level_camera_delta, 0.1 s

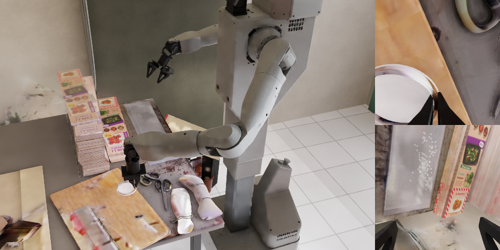R -195 1117 2105, -51 77 -38, -61 -64 -46, 89. L -231 1247 1352, 1 100 0, 98 -1 19, 5. Base. Head 3 57. Camera 1321, 0 56 83, 100 0 0

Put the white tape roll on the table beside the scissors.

R500500500500500500500 L492480497500499502495 B500500500
